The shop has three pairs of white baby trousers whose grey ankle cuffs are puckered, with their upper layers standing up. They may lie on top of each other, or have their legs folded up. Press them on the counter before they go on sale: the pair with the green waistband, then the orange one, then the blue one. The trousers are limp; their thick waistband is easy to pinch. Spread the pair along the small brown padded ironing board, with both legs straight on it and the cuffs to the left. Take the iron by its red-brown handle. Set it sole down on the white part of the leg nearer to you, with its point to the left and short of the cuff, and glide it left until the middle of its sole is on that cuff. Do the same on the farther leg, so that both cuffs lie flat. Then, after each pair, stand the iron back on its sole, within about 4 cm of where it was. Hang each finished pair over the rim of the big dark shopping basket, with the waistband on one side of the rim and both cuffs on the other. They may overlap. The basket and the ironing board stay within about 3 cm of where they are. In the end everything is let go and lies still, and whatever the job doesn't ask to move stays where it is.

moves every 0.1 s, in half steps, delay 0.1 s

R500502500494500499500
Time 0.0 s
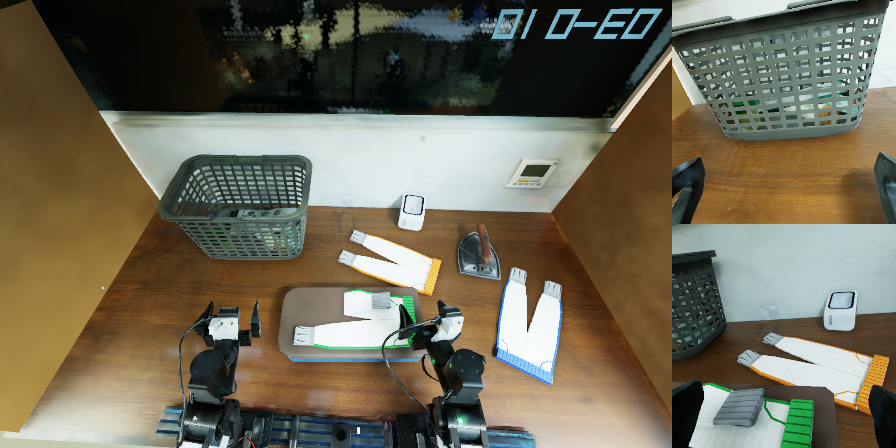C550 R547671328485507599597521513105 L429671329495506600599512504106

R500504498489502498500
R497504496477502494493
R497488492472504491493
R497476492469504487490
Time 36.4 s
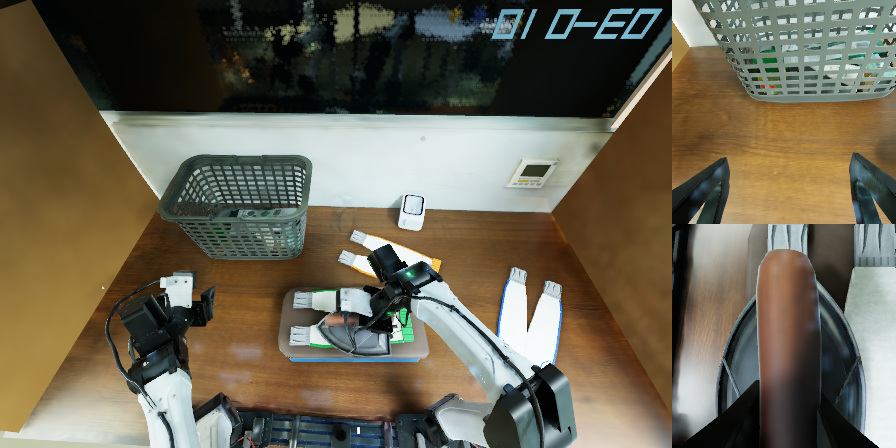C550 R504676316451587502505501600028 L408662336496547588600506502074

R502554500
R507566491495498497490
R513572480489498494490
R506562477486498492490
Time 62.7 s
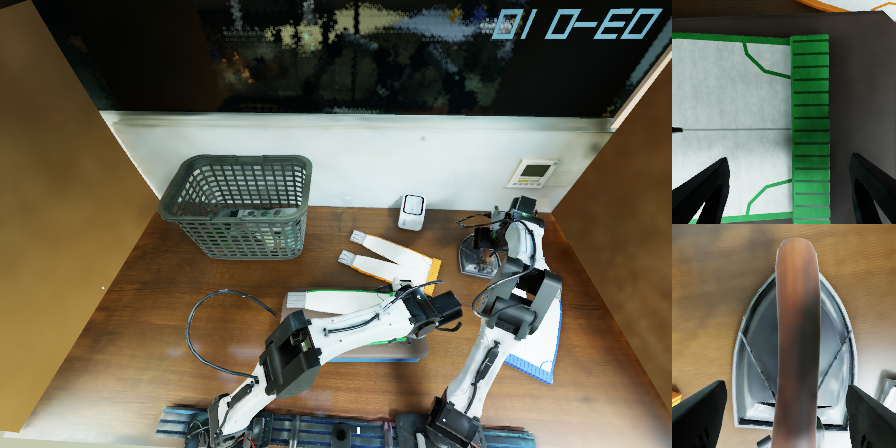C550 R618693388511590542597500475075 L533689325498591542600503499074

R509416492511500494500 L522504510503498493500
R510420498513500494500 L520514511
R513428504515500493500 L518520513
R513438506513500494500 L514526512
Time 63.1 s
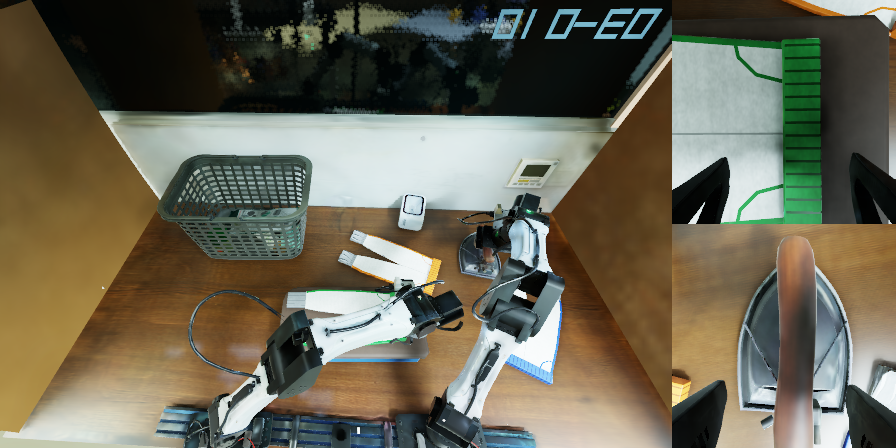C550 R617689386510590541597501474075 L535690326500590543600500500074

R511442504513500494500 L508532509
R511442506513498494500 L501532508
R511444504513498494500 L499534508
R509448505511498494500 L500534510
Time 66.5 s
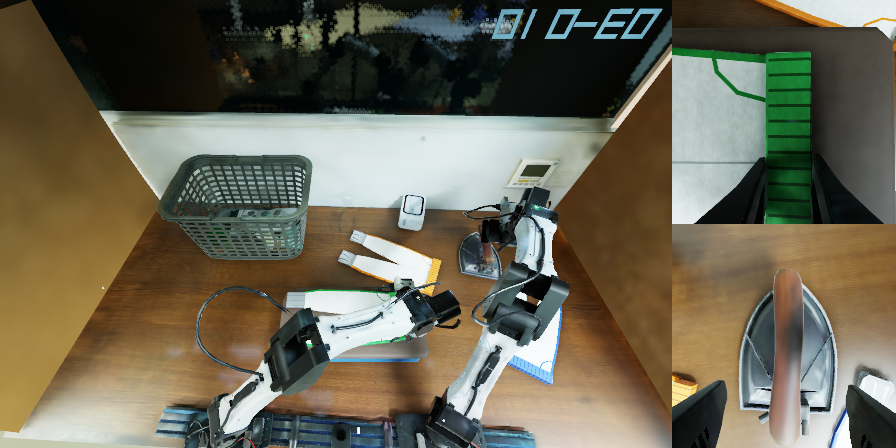C550 R619681387513588547597499475075 L537695330500589546600499501027

L468438489499516506490
L470438491501514506490
L454420492503518506490
L444400495509524503490
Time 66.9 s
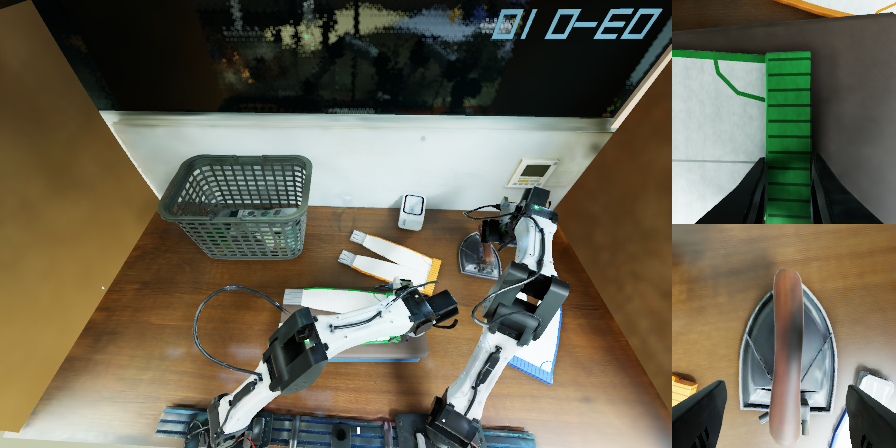C550 R619681387513588547597499475075 L533695329497590544600506495027

L437386499511528504490
L435374501515530504490
L435374501517532503490
L431382502517532507490
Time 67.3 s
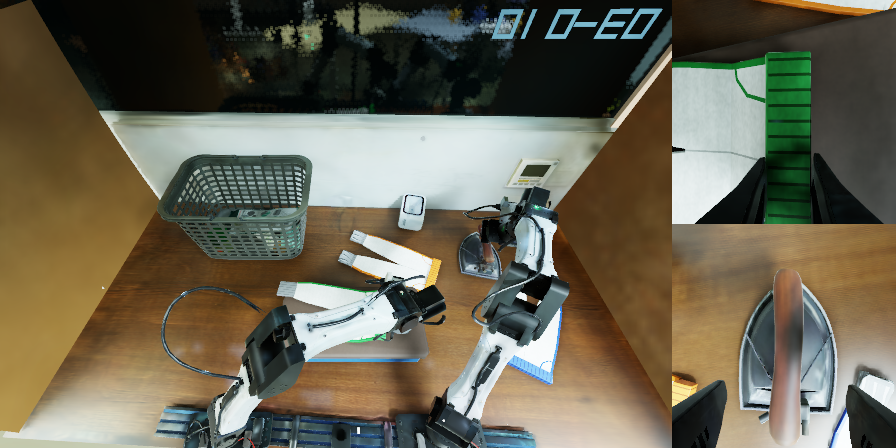C550 R619681387513588547597499475075 L524687328496590544598512483027

L430382504519532507490
L426382505520532509490
L428386504520532509490
L426386505520532509490
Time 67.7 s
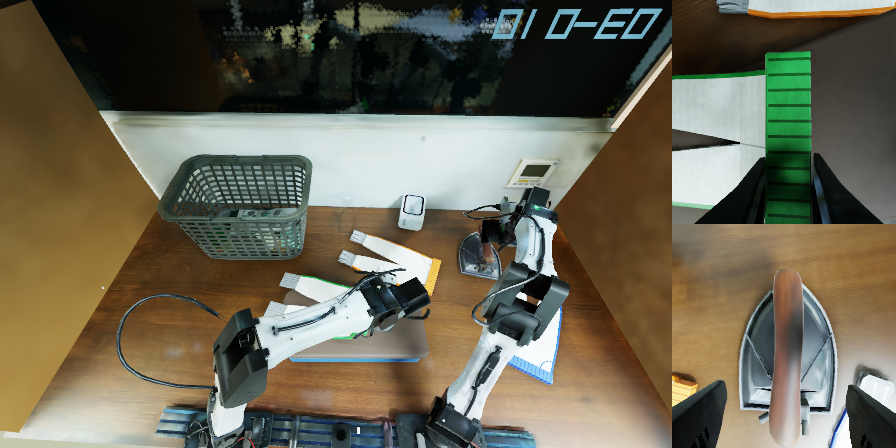C550 R619681387513588547597499475075 L514677328498588547593519469027

L423388503520534511490
L423392501520532511490
L423392499520534511490
L421392500520534511490
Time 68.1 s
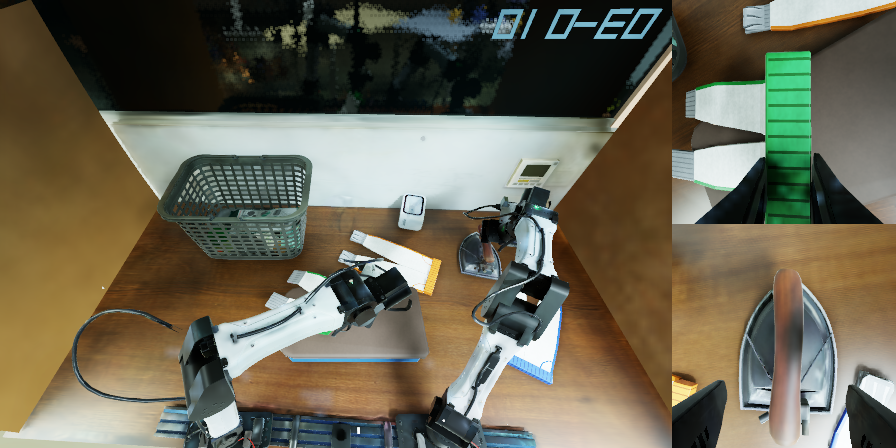C550 R619681387513588547597499475075 L504666329500586551586526456027

L421396500520532511490
L420396498520532511490
L418400496520534513490
L418404494518532513490
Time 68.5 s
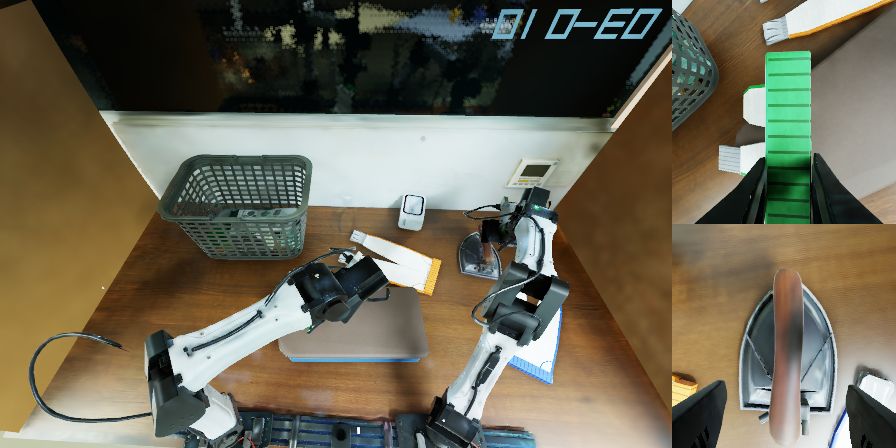C550 R619681387513588547597499475075 L494656330502584555576534445027

L417404492518534513490
L417404492518534513490
L423406489518534511490
R493502497 L423404487518536511490
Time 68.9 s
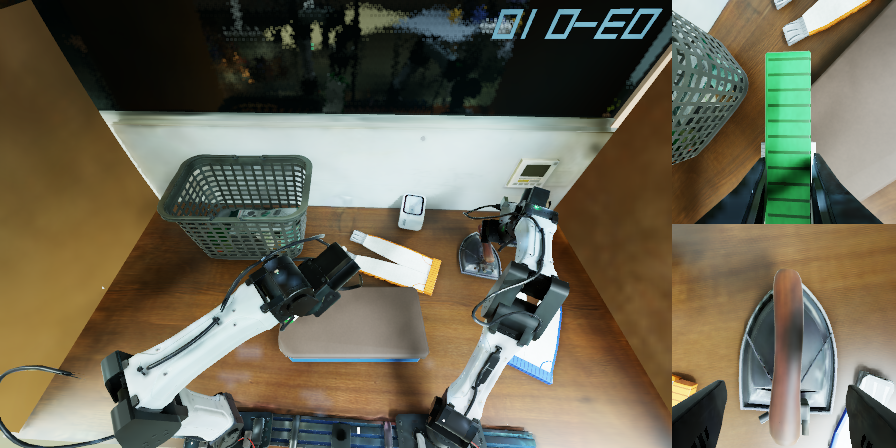C550 R619681387513588547597499475075 L483647331503581558564543437027

R489502494500502500500 L425400487518536509490
R484504493 L429396486519536507490
R467500487500506500500 L433388489525536504490
R455490484502508498500 L436386493529536505490
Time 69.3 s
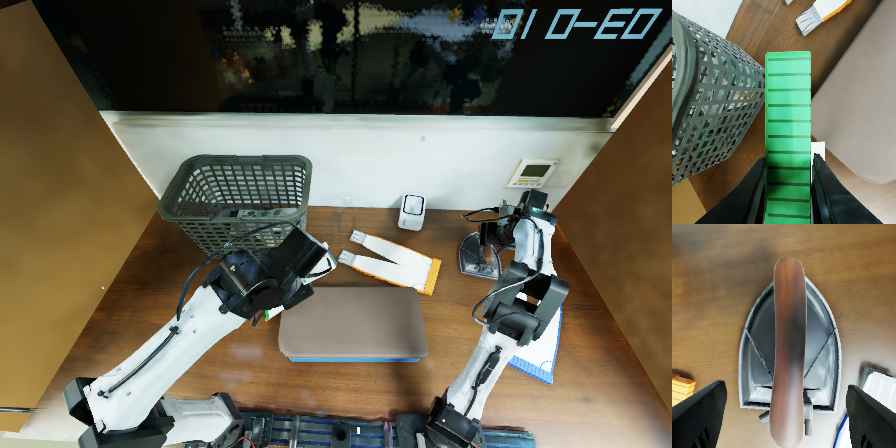C550 R618686385512589544597500474075 L470637332505579561550551430027

R452478482504508497500 L444394491529534505490
R443464486505508495500 L451394496535532504490
R438466484505508495500 L454388504541532503490
R444472483503508495500 L460394501539528501490
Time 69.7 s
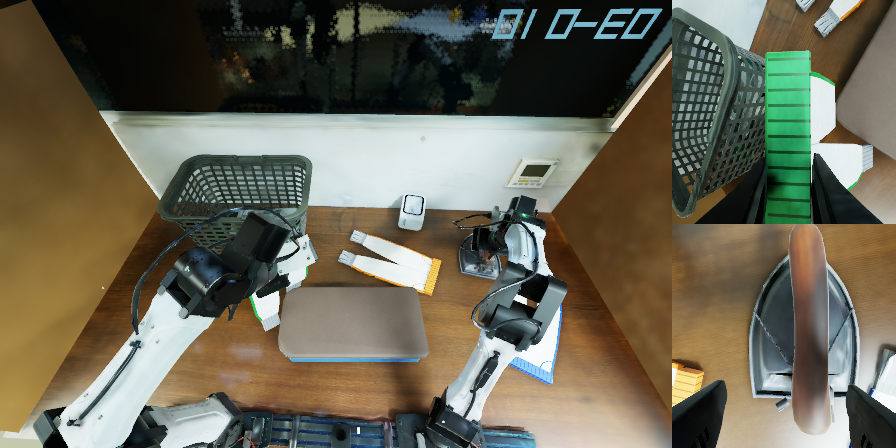C550 R612688382513590542596500471075 L463629336509574567539559430027

R442476484504510497500 L457390497541528503490
R442478480504512497500 L457386499543530503490
R446478481504510497500 L464392494541528503490
R446476481506510497500 L468388489543532503490
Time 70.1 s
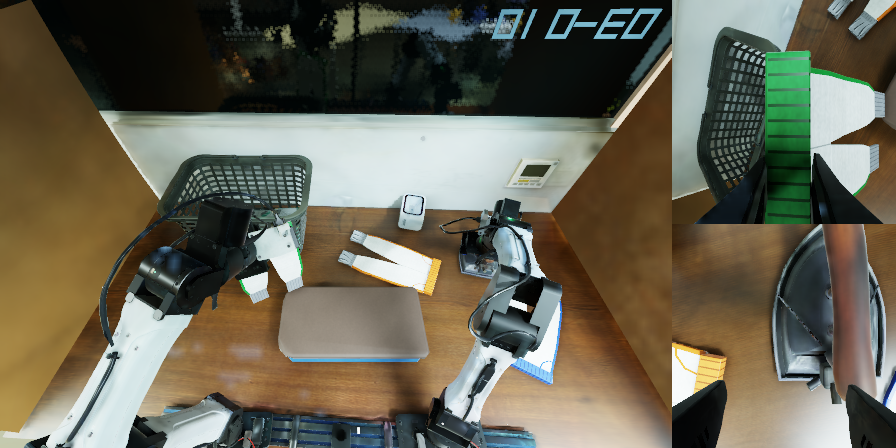C550 R603689379513591540595500468075 L455620342512564576532570436027

R444478481505512495500 L468384491545532504490
R448478481503510495500 L473388486543530503490
R446482483504510497500 L479384481545532504490
R448486481506512497500 L479380483548534506490
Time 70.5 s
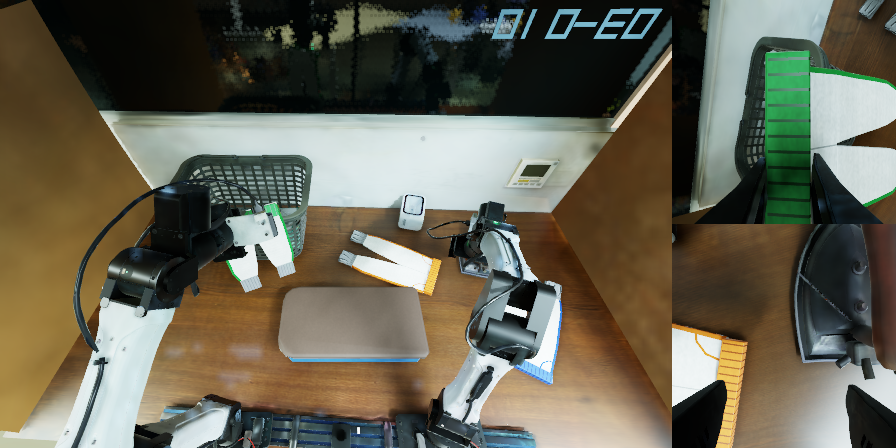C550 R595689376515591538593500464076 L448611348517553583524579444027

R452488480506510497500 L484384480545532504490
R452496480506510497494 L491386481546534506490
R454502482506510497494 L493388485546536508490
R458504483504510497500 L497396482542534509490
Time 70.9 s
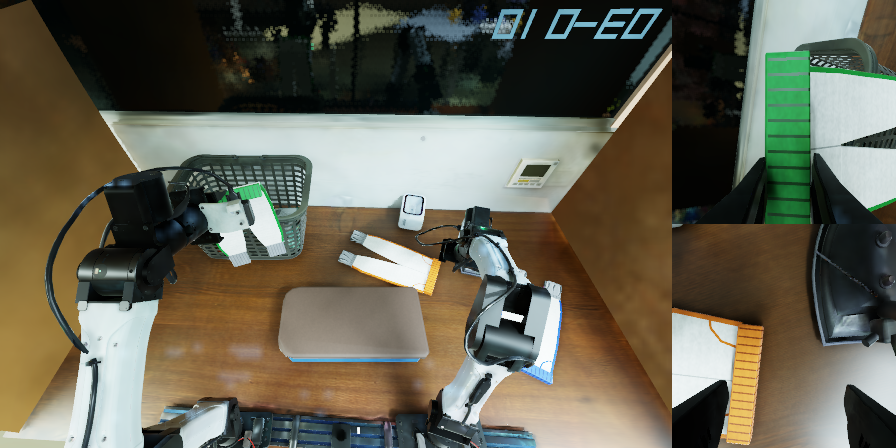C550 R587693373517591537592499460070 L438599354525537590517590459027

R456508481504510497494 L501392480542534509490
R456508483506510497494 L501386480544534509490
R460504482506508497500 L502390477544532509490
R465502484504508497495 L509400470540530509490
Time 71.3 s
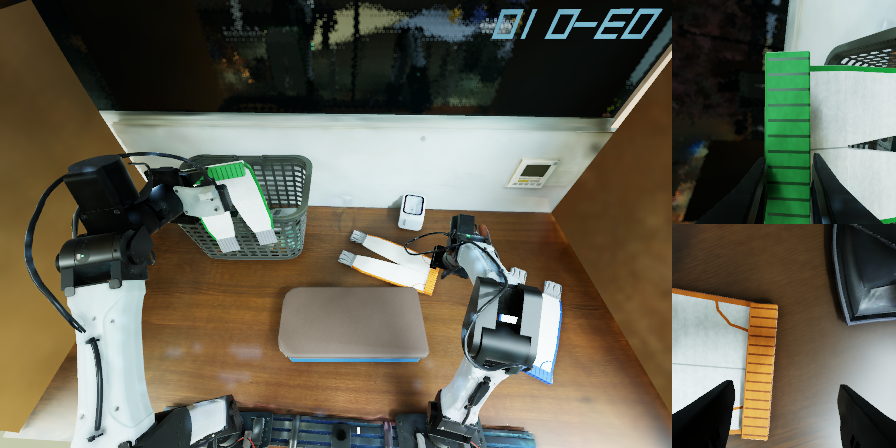C550 R581698370517592535591499458065 L432591359531525592511595470027

R469498487505508495495 L517410467534528508490
R472494491505508495500 L520412462532524509490
R476492492506506497500 L521418460530522507490
R483488493508506497500 L521424458528518507490
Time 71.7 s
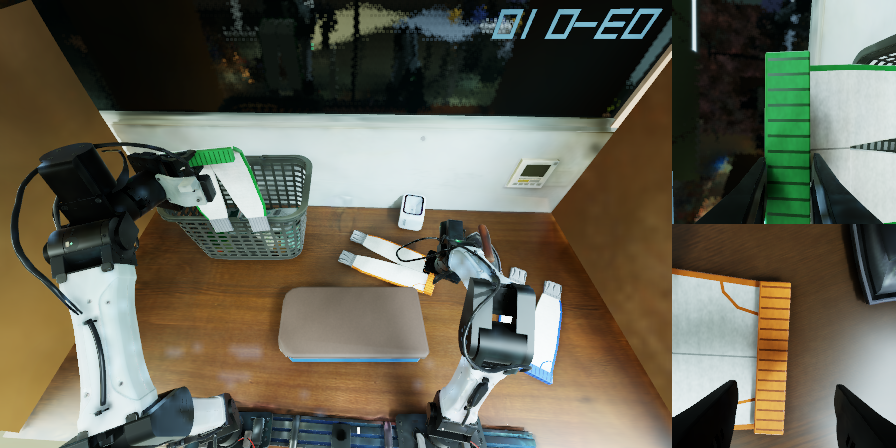C550 R577701368519593533589498455061 L429584363539515591507598481027

R484488493508504497500 L523430457523516506490
R483486495508502497500 L523434457521514506490
R483484495508502497500 L521434458523512506490
R483484495508502497500 L521434458523512506490
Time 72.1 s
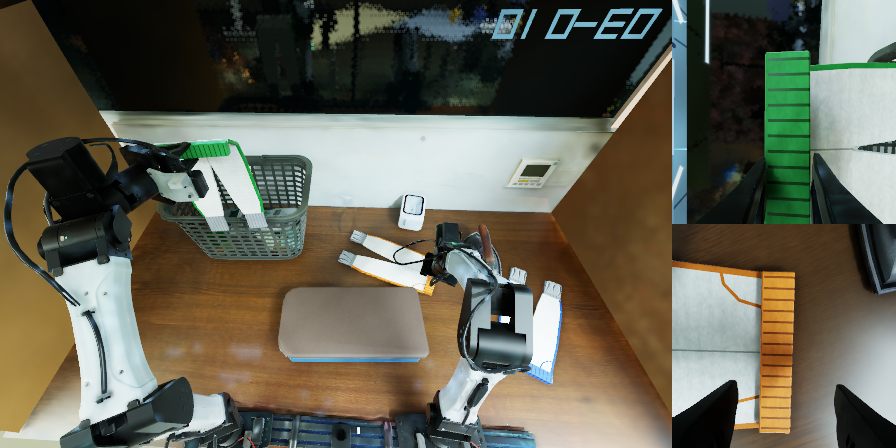C550 R575703368519593533589498454061 L427581364544510589505599486027

R483486495508502497500 L521436458521510506490
R487484498508502497500 L523442457517510505490
R489482498506502497500 L527444455515508505490
R492478499508502497500 L528446452515506505490
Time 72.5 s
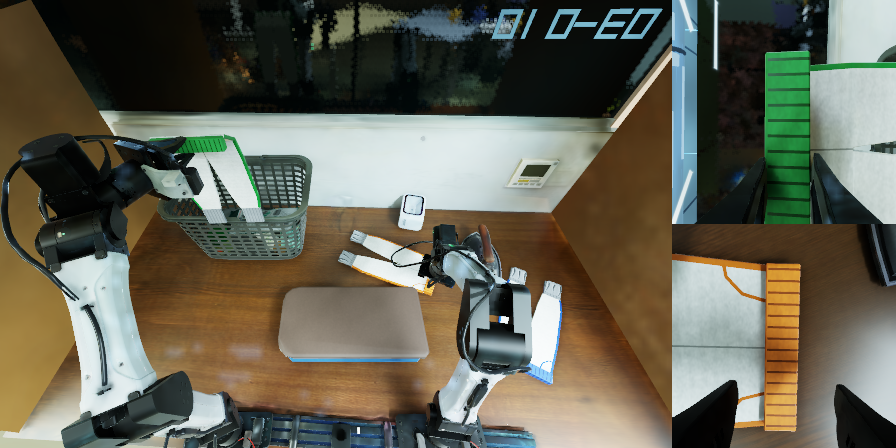C550 R574704367519593533588498453061 L426579365546508589504599489027

R492478499508500497500 L528448451515506505490
R492478499508500497500 L528450452515504504490
R492480499506500497500 L528450452515504504490
R494482501506500497500 L526454453513504504490
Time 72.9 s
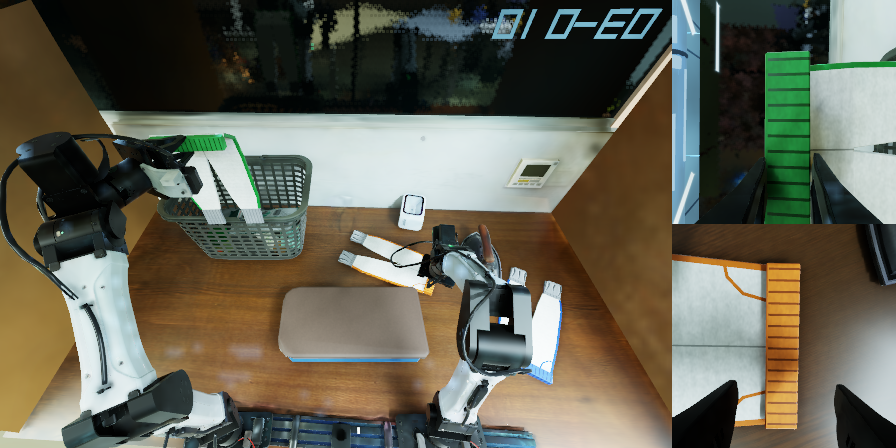C550 R574703367520592533588498452061 L426578364547507588504599490027

R498490500 L521458460511502504490
L514474473506502501490
L505496493
L497512509
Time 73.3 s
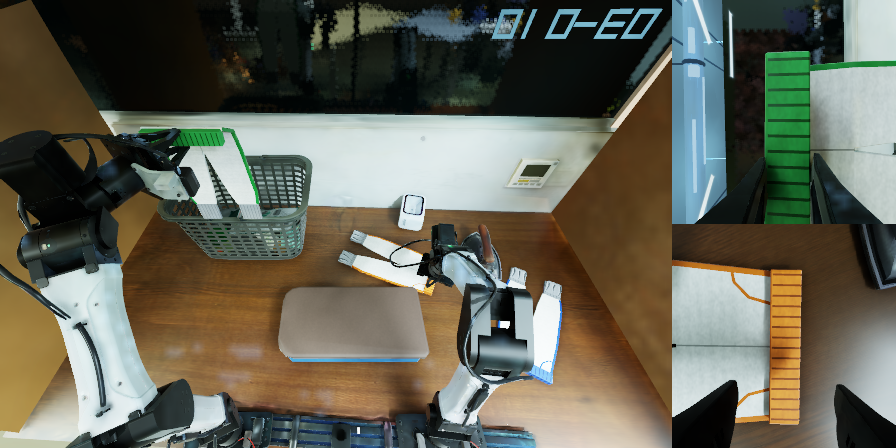C550 R573701367521591535588498452061 L430570357548501588500600498027

L496514513
L496514513
L496514513
L496514511
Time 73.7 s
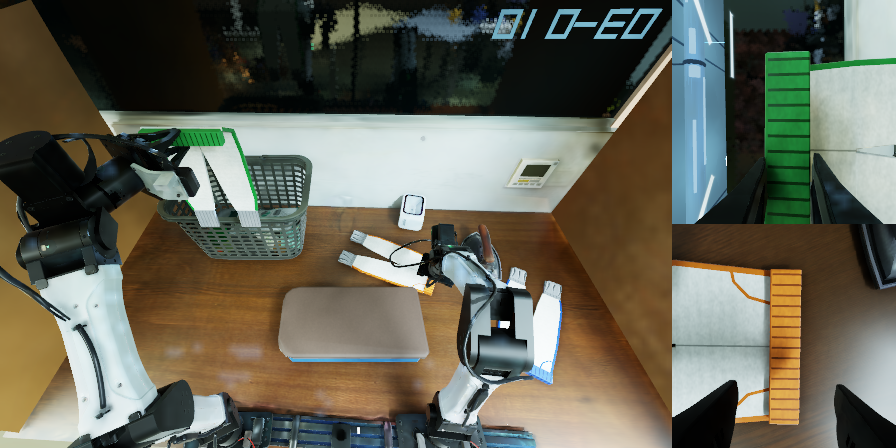C550 R573701367521591535588498452061 L430570357548501588501600498027

L496512511
L497510509
L497508507
L498504502
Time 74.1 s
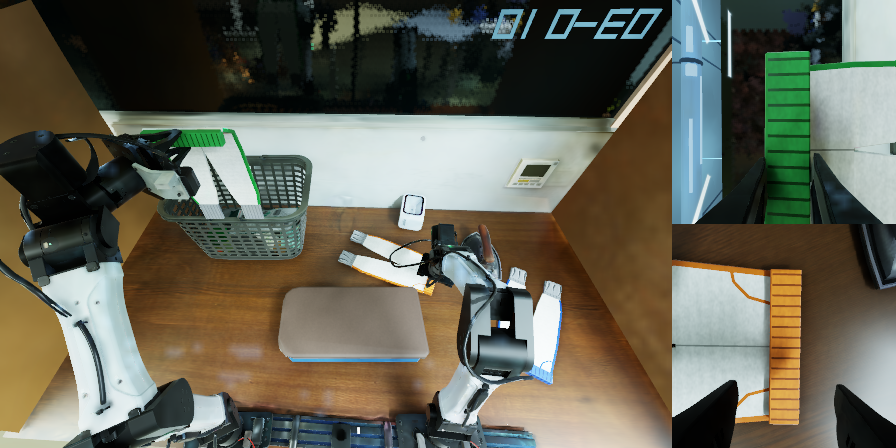C550 R573701367521591535588498452061 L429572359548502588502600496027

hold
hold
hold
hold
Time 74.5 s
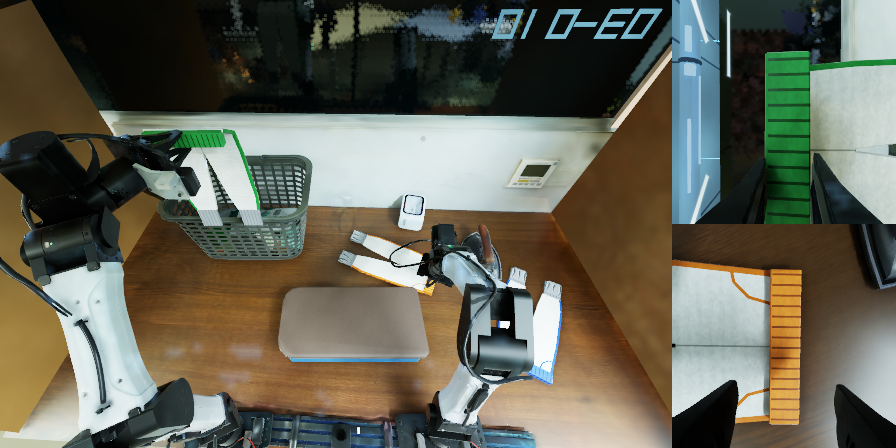C550 R573701367521591535588498452061 L429572359548503588502600496027

hold
hold
hold
hold
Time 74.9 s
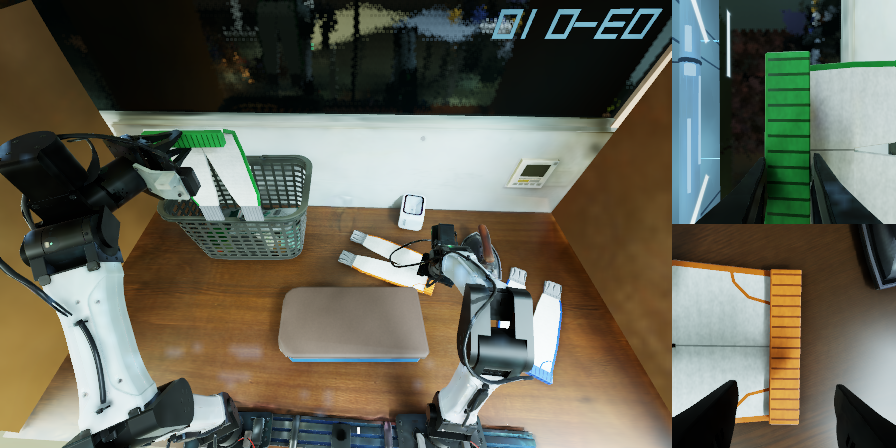C550 R573701367521591535588498452061 L429572359548503588502600496027

hold
hold
hold
hold
